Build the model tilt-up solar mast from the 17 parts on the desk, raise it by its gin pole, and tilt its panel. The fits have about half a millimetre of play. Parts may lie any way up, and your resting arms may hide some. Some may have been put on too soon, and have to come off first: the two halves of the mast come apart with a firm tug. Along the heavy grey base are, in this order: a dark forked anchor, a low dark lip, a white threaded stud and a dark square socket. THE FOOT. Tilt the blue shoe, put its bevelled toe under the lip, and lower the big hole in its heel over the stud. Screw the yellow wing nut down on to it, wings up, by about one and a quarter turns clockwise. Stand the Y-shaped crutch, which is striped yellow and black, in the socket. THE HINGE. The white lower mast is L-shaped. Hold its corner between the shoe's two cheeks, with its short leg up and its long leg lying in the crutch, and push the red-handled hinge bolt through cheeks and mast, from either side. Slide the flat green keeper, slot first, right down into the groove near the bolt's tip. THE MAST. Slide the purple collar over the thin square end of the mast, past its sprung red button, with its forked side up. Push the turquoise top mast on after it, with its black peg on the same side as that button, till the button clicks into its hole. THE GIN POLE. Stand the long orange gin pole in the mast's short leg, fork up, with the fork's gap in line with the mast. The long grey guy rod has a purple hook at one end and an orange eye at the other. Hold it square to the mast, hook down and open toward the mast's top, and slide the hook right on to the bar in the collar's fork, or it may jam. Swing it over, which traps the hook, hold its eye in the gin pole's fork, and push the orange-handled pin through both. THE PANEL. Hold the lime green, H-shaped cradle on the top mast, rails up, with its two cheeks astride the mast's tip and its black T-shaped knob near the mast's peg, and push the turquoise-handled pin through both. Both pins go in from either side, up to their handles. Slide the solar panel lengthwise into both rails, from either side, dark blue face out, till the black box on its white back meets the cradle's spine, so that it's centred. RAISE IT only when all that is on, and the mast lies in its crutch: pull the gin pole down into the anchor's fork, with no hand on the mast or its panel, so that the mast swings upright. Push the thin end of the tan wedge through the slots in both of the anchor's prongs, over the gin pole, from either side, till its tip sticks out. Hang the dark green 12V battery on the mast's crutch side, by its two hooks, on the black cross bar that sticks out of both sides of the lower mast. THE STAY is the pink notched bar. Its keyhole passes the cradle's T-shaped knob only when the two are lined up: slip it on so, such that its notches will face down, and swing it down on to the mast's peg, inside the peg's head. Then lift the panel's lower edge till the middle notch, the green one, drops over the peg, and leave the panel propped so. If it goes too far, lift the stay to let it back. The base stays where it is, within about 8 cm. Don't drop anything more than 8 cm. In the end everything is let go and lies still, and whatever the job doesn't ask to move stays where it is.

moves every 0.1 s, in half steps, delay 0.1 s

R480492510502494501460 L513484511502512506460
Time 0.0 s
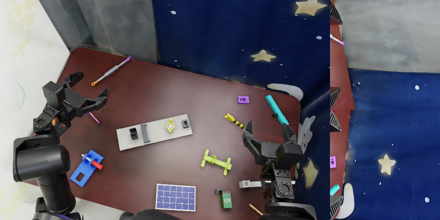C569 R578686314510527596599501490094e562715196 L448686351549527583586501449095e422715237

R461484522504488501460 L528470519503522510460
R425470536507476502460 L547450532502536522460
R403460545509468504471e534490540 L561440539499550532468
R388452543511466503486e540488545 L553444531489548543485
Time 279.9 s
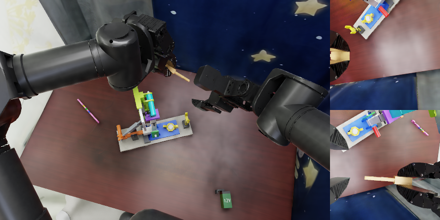C569 R527680328458583537537478590051e577584237 L504670347526596512550477583014e420608292

R547548376483488476513 L420458502496538501490
R552556377483490476505 L410528497493544504490
R550560377483488478500 L413594488488540508490
R548562378486488479500e524496468 L430620487489536505490
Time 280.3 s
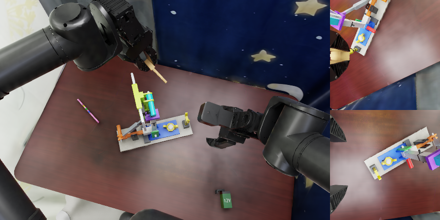C569 R537691303471593523525484595070e580580228 L488665346525597501573481565014e409611289

R548566378486488479500e528504475 L441634482487534506490
R542570380486486481500 L444636481485530506490e491546511
R541574382486484481500 L452638478485528506490e503544516
R543576381486484481500 L453638476486528508490
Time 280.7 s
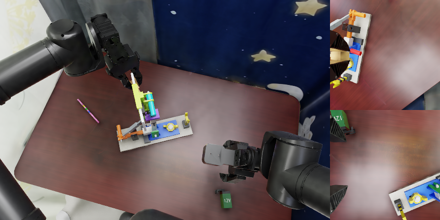C569 R547705280484598512514490599070e583580224 L475692343520597487588488546014e404622291

R539578391486482481500e512520528 L464632469483528507490
R537580398484482482500e513530546 L470624467481528507490
R521560427488486487500 L482590474485522504490
R513542451491488490500 L489562478488514503490
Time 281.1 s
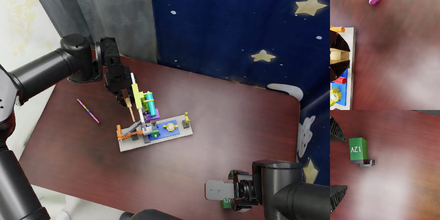C569 R555720260497600503501497600070e585583230 L468717337510596473596497528014e408632296

R506520477494492495500 L497528490494506502490e521506508
R501506489e511510503 L501510496e514494504
Re514506498
hold
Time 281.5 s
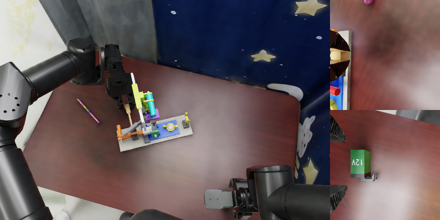C569 R557724255500600499497501600070e584585234 L467722335508595469597500524014e412634297

hold
L504498501
hold
hold
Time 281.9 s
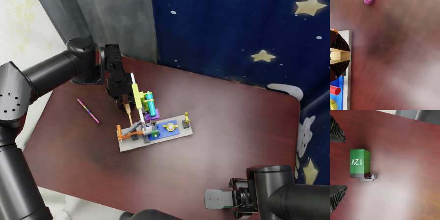C569 R557724255500600499497501600070e585586234 L467722335508595469597500524014e412634297

hold
L502502493498500499490
L502504487494500500490
L501504487
L498506492
L498506494496500499490
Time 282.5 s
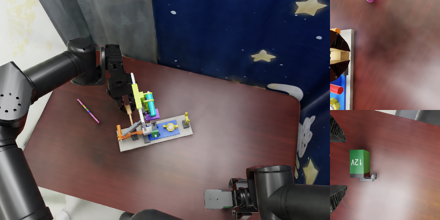C569 R557724255500600499497501600070e585586234 L468722334509594467597499524014e412634298

L498506494e514492504
L498506492496500499490e516490506
L496502495496502501490
L498504494494502500490
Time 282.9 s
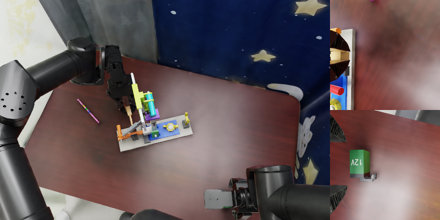C569 R557724255500600499497501600070e585586234 L468723333510593464597499524014e414634298

L500506492494500500490
L500508494
L499504496
hold
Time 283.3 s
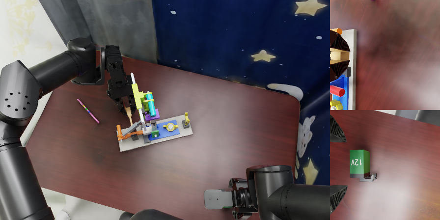C569 R557724255500600499497501600070e585586235 L468723332510592462597499523014e415635299

hold
R500522500 L500506492494500500490
R500542500 L502508487489500499490
R500552500 L502512485487500498490
R500554500e519556544 L504510484487500498490
R502542499e523548529 L502510485491500498490e518500505
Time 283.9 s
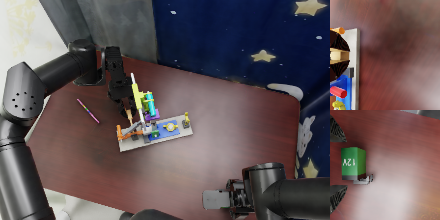C569 R557732255500600499496501600070e586592241 L468724329511589455597500524014e416637299

R498528499 L502506487e513486502
R499512502502502501460 L502502485
R501504502502500501460 L505502476498500501490
R502500501500500500460 L506502471
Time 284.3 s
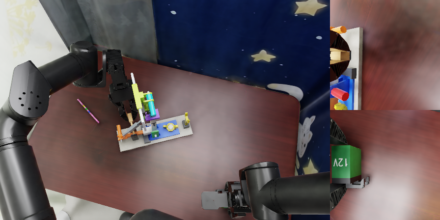C569 R556737255499600500496500600058e588598245 L469725326512587452597500523014e418636300

R502500501500500500460 L506502471496500499490
R502500501500502500460e510506497 L503502482
R502500501500502500460e508506498 L500502494e504492501
Le506492500
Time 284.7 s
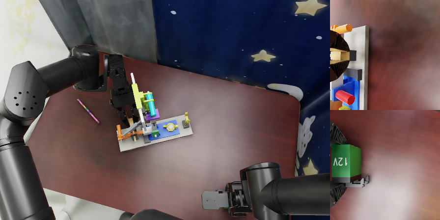C569 R557737255499600500497500600054e589599244 L470726322512586451597500523014e417634299

hold
hold
hold
L500500500500500500514
L500500500500500500514
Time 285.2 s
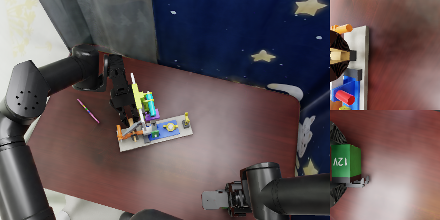C569 R557737255499600500497500600054e590599244 L470726322512586451597500524014e417634299

L500500500500500500512
L500500500500500500506
hold
hold
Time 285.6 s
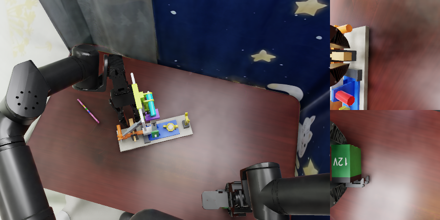C569 R557737255499600500497500600054e590598244 L470726322512586451597500524026e417634299

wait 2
R497482505500496500490 L497482511
R497464511500492500490 L493464521
R479450550502480499490 L489442518505488509496
R465446581502470499490 L485428506505478517500
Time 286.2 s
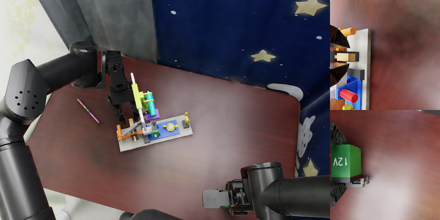C569 R556732257499600498492502600054e588595242 L469721324512586451597501525026e416631298

R457458610504466499490 L466428497512466526500
R453472618502468499490 L448438494520458534500e465382444
R448492621502468501490 L436458494529458535500e473384437
R448506621502468501490e481548556 L427480498536462538500
